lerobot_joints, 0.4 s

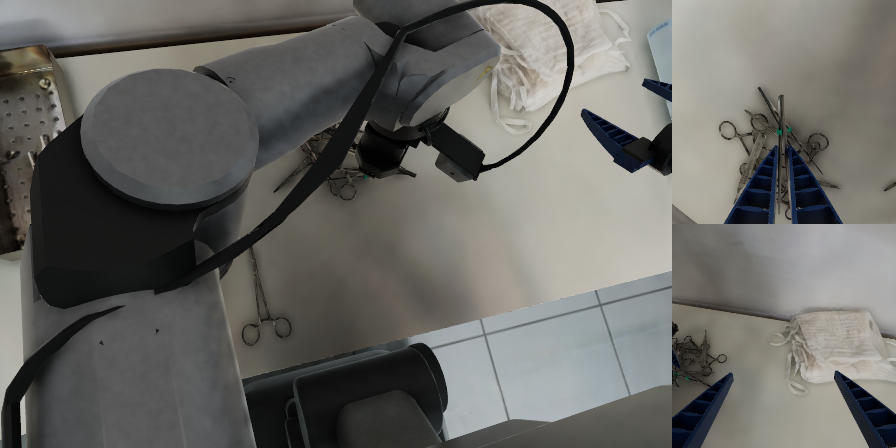R joints 19 -21 -34 -142 122 -71 71, 338 -316 225, 79 22 -58, 25 -97 -3, 101. L joints -83 19 -79 -67 -93 -71 -26, 363 -49 80, -9 -13 -99, -78 63 -1, 10. Camera 191 172 703, 14 -22 -97, -23 -96 18
{"right_j1.pos": 18.5, "right_j2.pos": -20.5, "right_j3.pos": -33.5, "right_j4.pos": -142.5, "right_j5.pos": 122.3, "right_j6.pos": -70.8, "right_j7.pos": 70.9, "right_grip.pos": 100, "left_j1.pos": -82.9, "left_j2.pos": 18.6, "left_j3.pos": -78.8, "left_j4.pos": -67.0, "left_j5.pos": -93.2, "left_j6.pos": -71.2, "left_j7.pos": -25.8, "left_grip.pos": 10}

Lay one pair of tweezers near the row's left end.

{"right_j1.pos": 20.0, "right_j2.pos": -22.8, "right_j3.pos": -32.4, "right_j4.pos": -142.5, "right_j5.pos": 122.1, "right_j6.pos": -68.5, "right_j7.pos": 72.5, "right_grip.pos": 100, "left_j1.pos": -78.9, "left_j2.pos": 36.6, "left_j3.pos": -82.6, "left_j4.pos": -94.7, "left_j5.pos": -98.5, "left_j6.pos": -69.6, "left_j7.pos": -25.1, "left_grip.pos": 0}
